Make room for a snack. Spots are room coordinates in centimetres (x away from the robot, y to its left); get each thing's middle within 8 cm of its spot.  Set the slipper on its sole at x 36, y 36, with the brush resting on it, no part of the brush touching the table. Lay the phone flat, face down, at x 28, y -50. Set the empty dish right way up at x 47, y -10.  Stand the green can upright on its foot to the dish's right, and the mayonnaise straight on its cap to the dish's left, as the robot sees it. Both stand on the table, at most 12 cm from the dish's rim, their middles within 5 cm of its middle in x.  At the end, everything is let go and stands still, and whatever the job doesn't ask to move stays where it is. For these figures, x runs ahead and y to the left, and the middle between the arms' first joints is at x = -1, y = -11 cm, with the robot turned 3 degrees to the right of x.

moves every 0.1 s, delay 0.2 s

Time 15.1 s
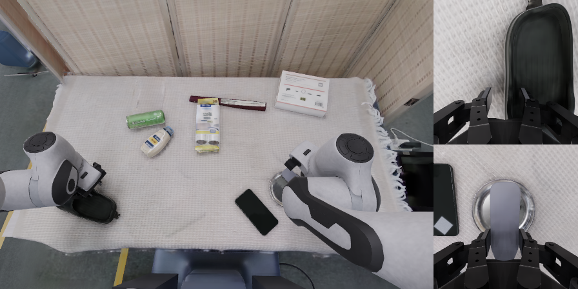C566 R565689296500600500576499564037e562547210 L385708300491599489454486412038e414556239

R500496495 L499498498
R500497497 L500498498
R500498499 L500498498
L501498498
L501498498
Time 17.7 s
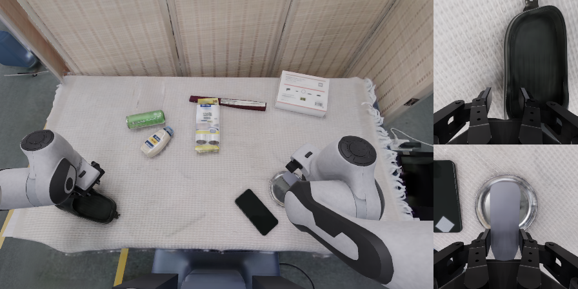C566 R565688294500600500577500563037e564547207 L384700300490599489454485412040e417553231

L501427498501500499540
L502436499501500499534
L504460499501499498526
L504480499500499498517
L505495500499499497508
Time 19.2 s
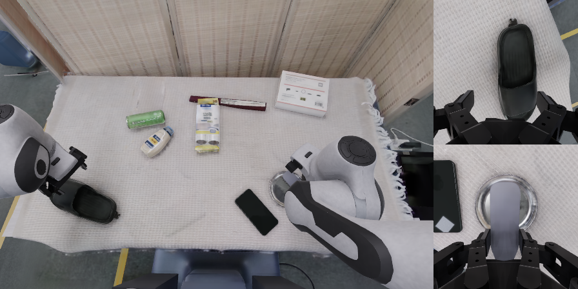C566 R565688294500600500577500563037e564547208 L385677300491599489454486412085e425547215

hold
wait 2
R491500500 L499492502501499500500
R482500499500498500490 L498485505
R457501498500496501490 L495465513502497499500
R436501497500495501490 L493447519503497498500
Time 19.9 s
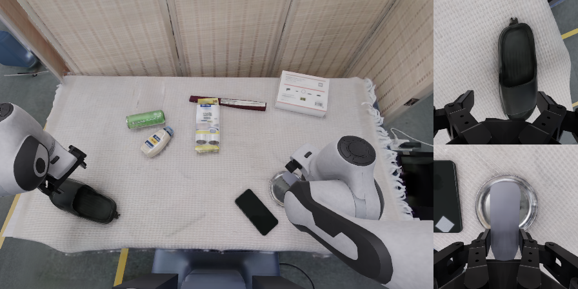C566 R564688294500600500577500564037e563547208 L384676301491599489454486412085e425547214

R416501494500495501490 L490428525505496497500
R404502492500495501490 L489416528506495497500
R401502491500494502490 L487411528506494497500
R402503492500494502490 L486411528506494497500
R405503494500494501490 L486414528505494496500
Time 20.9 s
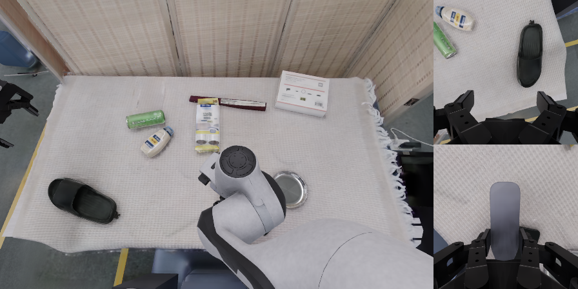C566 R500687289498600501561500579037e548548214 L378622319499600500464500407085e426547210

R403506501499495500490 L494498505
R403506500498495500490 L495501503
R402505500498495500490 L495500501
R402505499497495500490 L496498500
R401505500497494500490 L497497499
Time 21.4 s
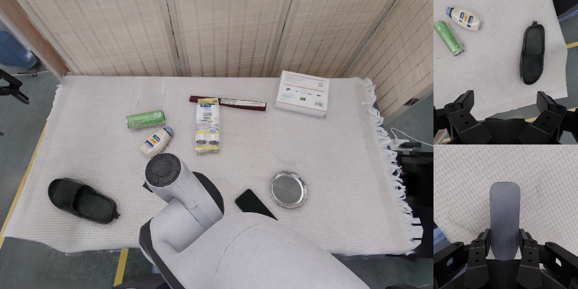C566 R461688286498600503551499586037e530554222 L376620322500600500465500406085e425547212

R400505500498494500490 L498498499
R400504501498494500490
R400504501498495500490
R400504503499494499490
R400504504499494499490
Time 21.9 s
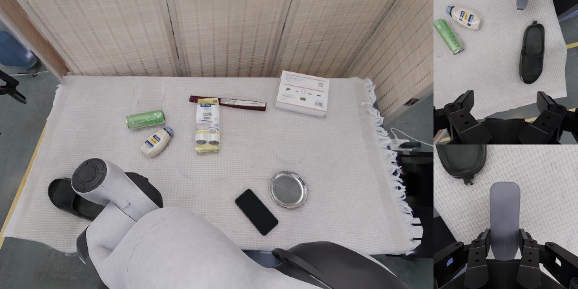C566 R428688283496600502543500590037e514563228 L376619322501600500465500406085e425547213

R411509505499495499490
R421514506499496500490
R445524507
R463530508
R480532507
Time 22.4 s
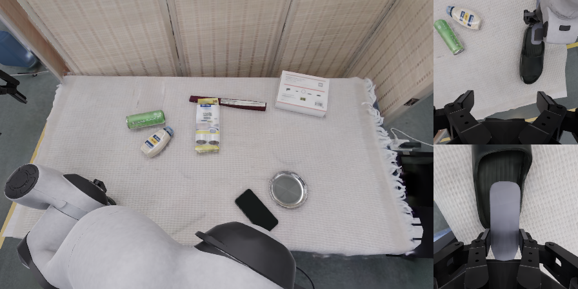C566 R399692281496600502534500594037e499577233 L376619322501600500466500406085e424547213

R488530506
R491521505
R492512504
R492502504
R492497504
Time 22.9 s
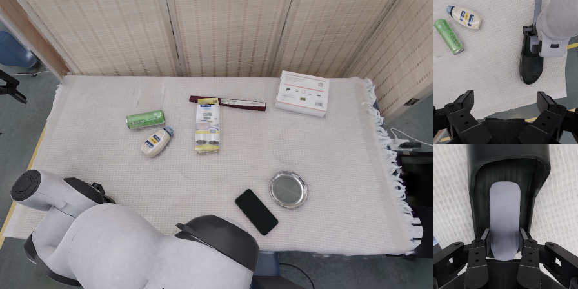C566 R395705282499600501533500594037e492587235 L376619322501600500466500406085e424547213

R493497503
R493497503
R494497503
R494497503
R495498502500502502520
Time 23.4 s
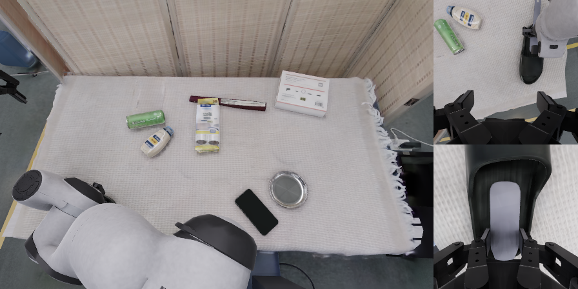C566 R395705283498600501534500594037e492588236 L376619322501600500466500406085e424547213

R497500502500501501520
R499501501500501500520
R500501501500500500514
R500500500500500500505
hold
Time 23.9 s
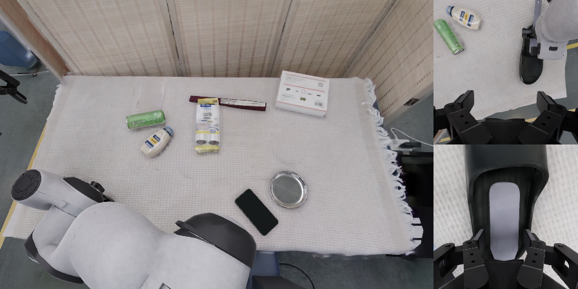C566 R393705283497600501535500594057e492588236 L376619322501600500466500406085e425547213

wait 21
R501492499
R501485499
R503468500
R505454500499501499500
R517449505498507499500
R528450509497513500500
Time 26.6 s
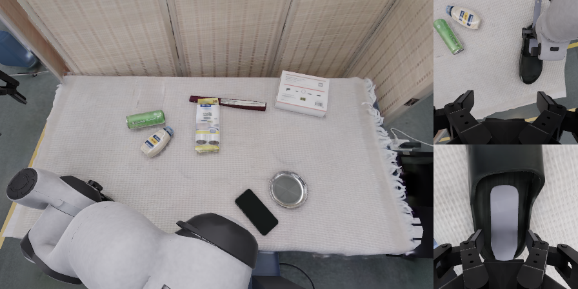C566 R393699283497600502535500594057e494586236 L376619322500600500466500406085e425547212

R548464516495524499493
R565478520492532499493
R578490524491539499491
R585495526491542498495
R587496526491544498491 L505507502501497499500
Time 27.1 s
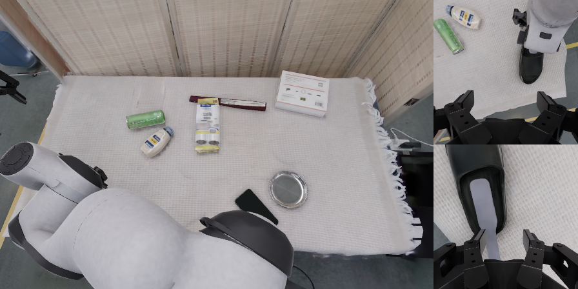C566 R407685292498600498560503580050e503575236 L376619322500600500466500406085e425547212

R584495524491545498495 L511514503503494497500
R582493523491545497484 L525533507506486493500
R581493523492545496488 L538549509508479489500
R580492523492545495491 L550564511510472485500
R578493523492545495500 L556572510510468483500
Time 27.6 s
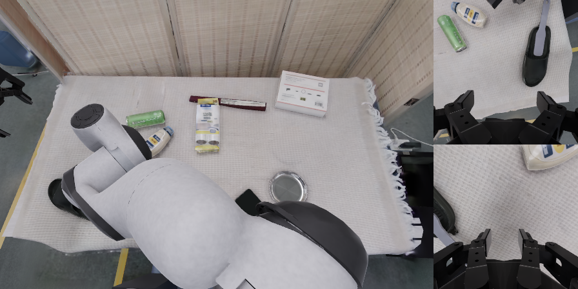C566 R439684307500599489593504537029e515567239 L380626325503600505476505403085e425547212

R579496519492544495500 L559575510510466480500
R580498516492544495500 L559575509509465479500
R583503508492543494500 L557574511508465478500
R584507501493542493500 L555575513507466477500
R586510496493541493500 L553576515505467476500
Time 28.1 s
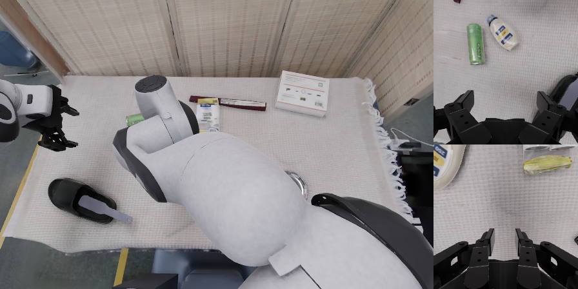C566 R471683318501598481598496483029e524563240 L401654330520595522520518404085e426548215

R586511492493540493500 L552578517503467476500
R587511491494540492500 L549578519502470476500
R559507492496529495500 L533557516501480483500
R558507493496529495500 L533558519501480483500
R562507494496531493500 L527547522502483484500
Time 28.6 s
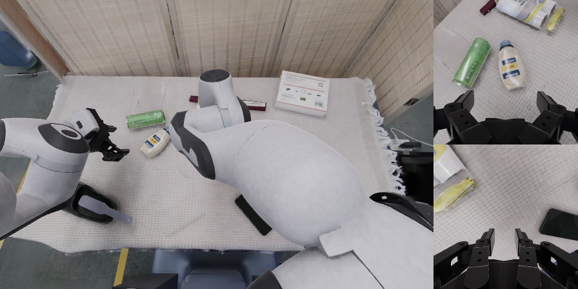C566 R507688319502596473576481438029e533560241 L423682333536585539563509422085e425551229

R574510496495535491500 L526543525503484484500
R586511497495537490500 L517532522502490490500
R591513498494538489500 L508520520502495494500
R591515499494538487500 L502508518502497497500
R590517501494538486500 L500501517503498498500
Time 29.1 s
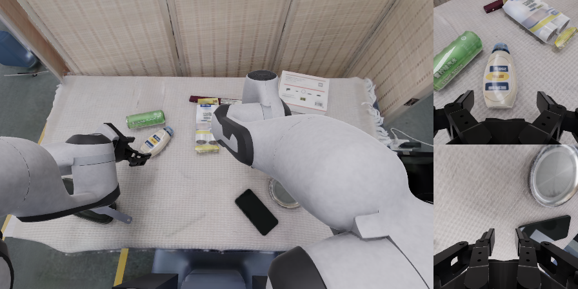C566 R534691318501594467545470416029e539560243 L430695335541580544574499433085e424555241

R574516503495531487500 L500499515503499499500
R560515505496525488500 L500499513503499499500
R534510508497515492500 L500501510
R515506509498508494500 L500503507
R504504510498504496500 L500503503
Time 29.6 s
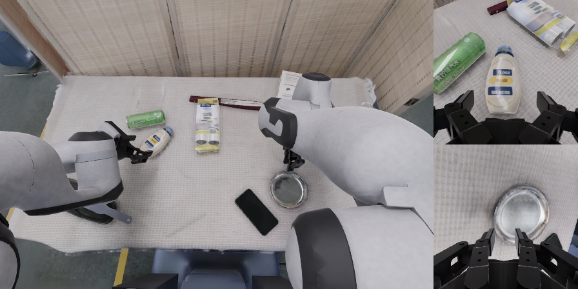C566 R562696316499592462506462408029e544562248 L430694338541578547575500434085e424557243

R500502509499502497500 L500502501
R500502508
R500502508
R501502506 L500498499
R501502505 L500498499
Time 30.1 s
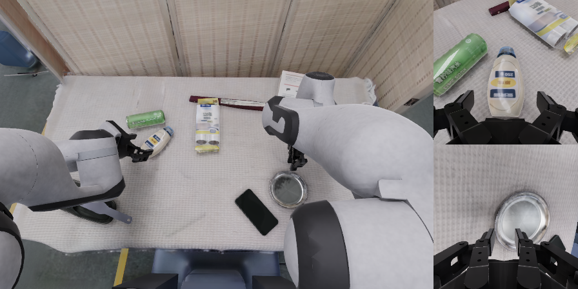C566 R562696318500592461503461408029e544563250 L430695339541578547575500434085e424558245

R502502502 L500498499
R502501501 L500498499
L500498499
L500498499
R499498499 L500498499
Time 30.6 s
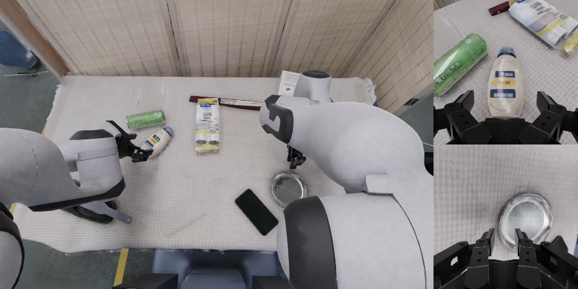C566 R563697319502592461502461408029e543565251 L430695339541578547575500434085e424558245

R498499499 L500498499
R498499499 L500498499
R498499499 L500498499
R498499499
R499499499
R499499499
R499499499
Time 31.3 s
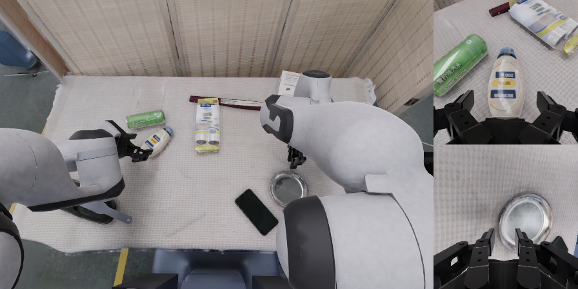C566 R563697319502592461502461408029e543565251 L430695339542578547575500434085e424558245

R499499499 L500500498
R499499499 L500501498
R499499499 L500500498
hold
hold
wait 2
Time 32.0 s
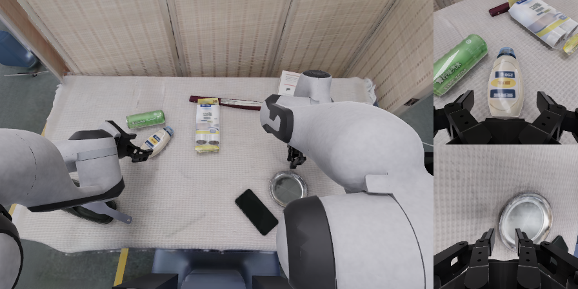C566 R563697319501592461502461408029e543564251 L430695339542578547575500434085e424557244

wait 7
R499506500 L502506501
R498512500 L503512503
R496524498 L507525507
R495535498 L510538511
R497540498 L513545516
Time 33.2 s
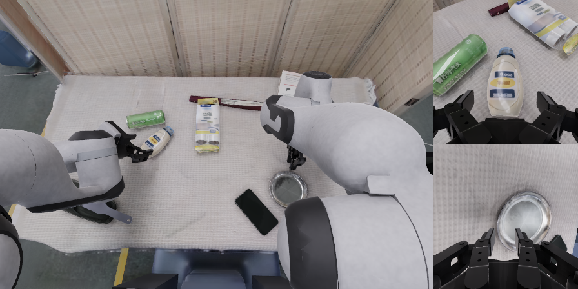C566 R562698317500592461502461408029e542565252 L430696339542578547575499434085e423559247

R499541497 L515547520
R502535498 L513540521
R503528499 L511531520
R503519502 L507521516
R502513504 L504514513
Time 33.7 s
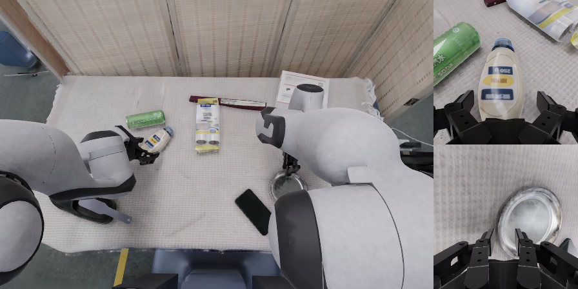C566 R561708314501592460502460408029e541568255 L434708341543577547575498434085e423564254

R501509506 L502510510
R501508506 L502508508
R501508504501500500471 L502508508500500502460
R501508503500500500471 L503509508500500502460
R501506502500500500474 L503510507500500502460
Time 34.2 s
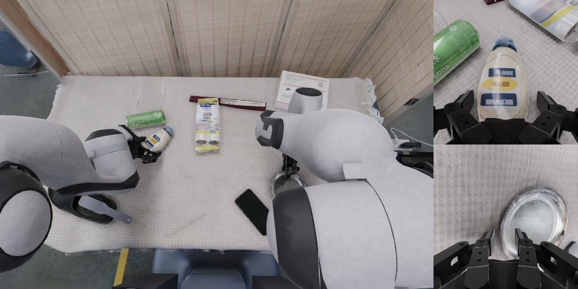C566 R561711315501592461502461408021e541569256 L434709343543577547575498433076e423566257

R501504502500500500484 L503510505500500502460
R501501503500500500492 L502508503499500502460
R501500503500500500492 L502507502499500502460
R501499503496500500492 L502499502499500502460
R501497503492500500492 L501490502
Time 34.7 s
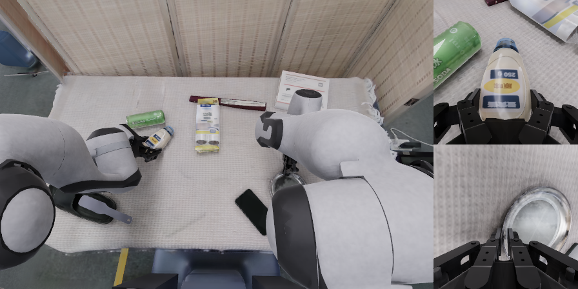C566 R561711315500592461502461408008e541570257 L435709344543577548575499433064e423566257

R501490503484500500492 L501467501
R501485504477499499493 L501445501
R502471505475499498494 L501434500
R504460507476498497495 L501431496
R506455507483499496500 L502449491
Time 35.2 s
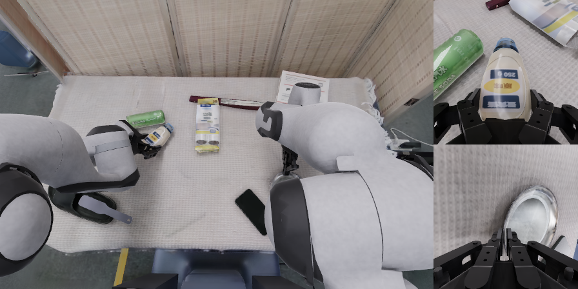C566 R560706314498582443504443418004e541573260 L435699347542577547574500433064e424563252

R506452506490499496500 L502469488
R507463504494500495500 L502486487
R506473500496500495496 L502495488
R505481497497500495496 L502497491
R505485495497501496496 L502495493
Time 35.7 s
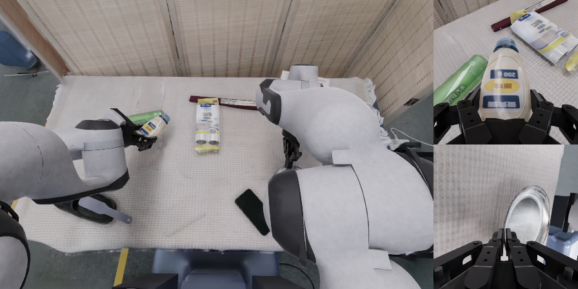C566 R560696317499577436505436423004e542576263 L435690347542577548575501434064e425558245

R505486495497501496496 L501493495
R505486495497501496496 L501493497
R504487497498500496496 L500494498
R502490499 L500497498
R500494500
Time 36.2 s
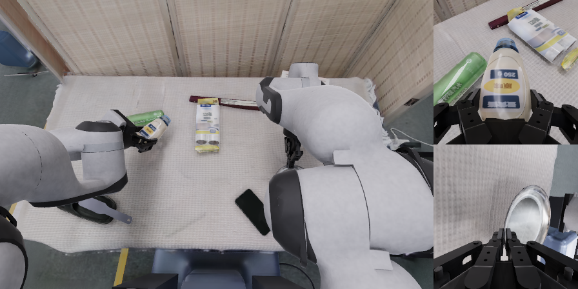C566 R561694316501575434503434425004e542576263 L435689345542578547575500433064e426557243

R499498500
L499502501
R499502499 L500502502
R499502499 L500502502
R499502499 L500502502
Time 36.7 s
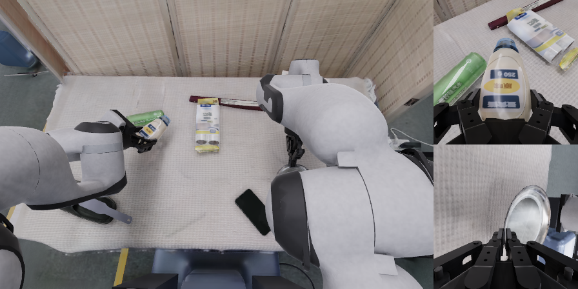C566 R561692316502575434502434425004e542575262 L435688344542578547575500434064e426556242

R499502499 L500502502
R500502499 L500502502
R501502499 L500502502
R501502499 L500502502
R501502499 L500502502
R501502500 L500502502
L500501502
L500501502
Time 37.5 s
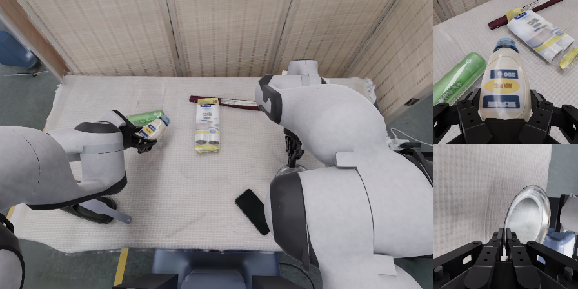C566 R561692315502575434502434425004e542575262 L435689344542578547575500434064e426556242

L500500503
L500500502
hold
hold
hold
hold
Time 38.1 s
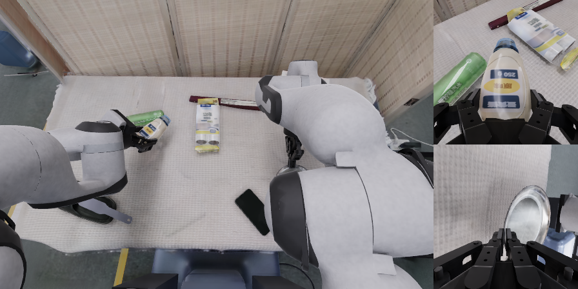C566 R561692315502575433502433425004e542575262 L435689345542578547575500434064e426557243

R493501502502504500496 L502497501496500502490
R485502503503508499496 L504495501493499504490
R463505505506518499496 L507491502487499507490
R464504503505516500496 L509488502486498508490
R450504503506522500496 L511484502484497509490
R462501500505516500496 L508484500485496509490
R446501501505525501496 L509482499482496510490
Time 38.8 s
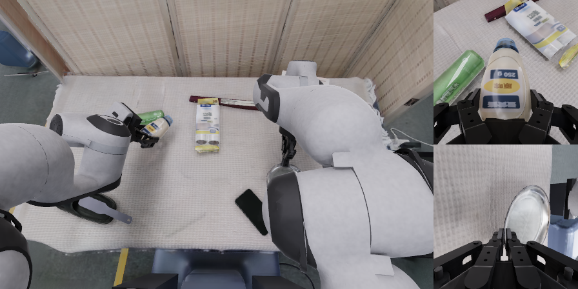C566 R552695318494578438487437423004e541575262 L439687347534588533574497433064e429556243

R458498499504519502496 L506483496483495510490
R444499500505527502496 L508479495476495514490
R432500501504533502496 L510476492470494518490
R418501502503540503496 L512474491465493523490
R412501501500542504496 L511479482464492526490
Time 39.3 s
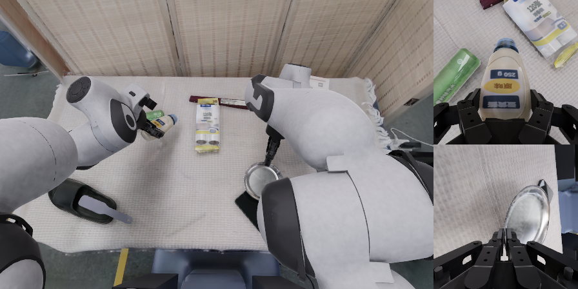C566 R533698320476581446463441428004e538573260 L444681346517598508577492437064e433557243

R412502501498542505496 L508488474464492528490
R425508500496537506496 L504502458463492530490
R438514500495532506496 L500510446463493531490
R460520499496522505496 L498514438463493532490
R476526500498515503496 L497512435464494532490
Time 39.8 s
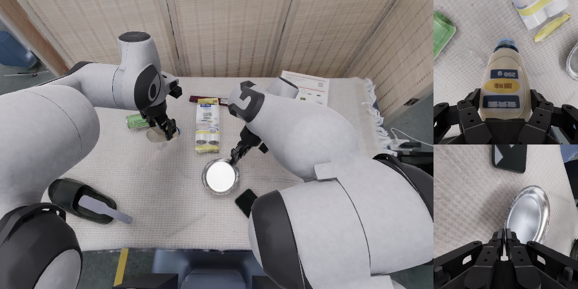C566 R506702321452578460439437451004e535572258 L451676334490594468583490445064e440561249

R488523501499508502496 L496515443468495530490
R493518502500505502496 L495518451473496527490
R494508503500504503496 L493524468481497520490
R494501505501503503496 L491527480487498515490
R494499506501502503518 L488519490492498510490
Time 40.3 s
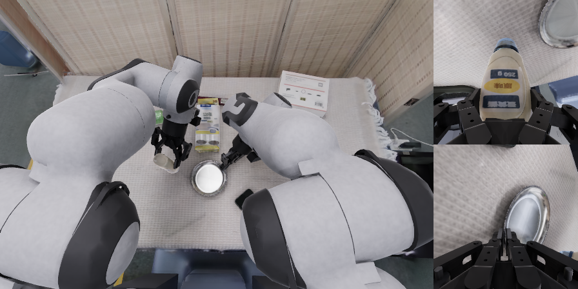C566 R502710319447577463435436460004e533575260 L455687312467569435587496451064e450572259

R494500505501502503518 L487509496494499507490
R494500505501502503516 L488499498496499506490
R494500505501502503507 L488500498497499505490
R495500506501502503500 L488500498497499505490
R495500506501502503500 L488500498497499505490
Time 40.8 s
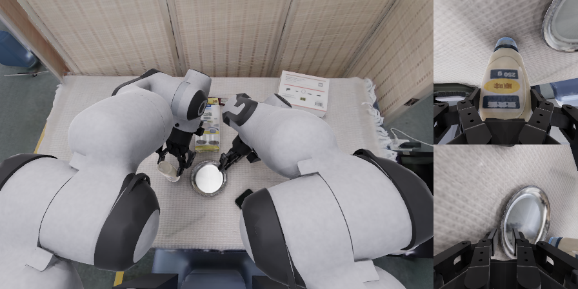C566 R502710319447576463435436460021e533575260 L455691311465565433587497452064e453577263

R496500505 L488500497497499505490
R496501505 L488500497498499505490
R496501503 L488501497498499504521
R497501502 L490501498498499503521
L493501499499499502521
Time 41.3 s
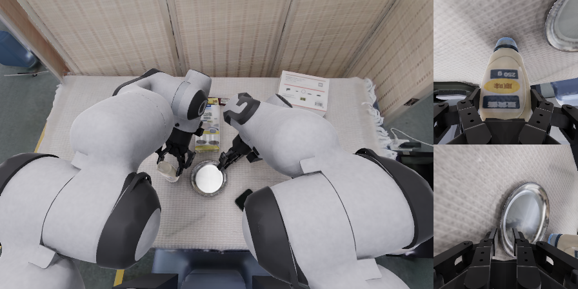C566 R500710320445575464435434461021e534576260 L454691311463563431588499452068e453578264

L498500499499500501513
L502497500500500499505
L504495501
L505495501
L504496499
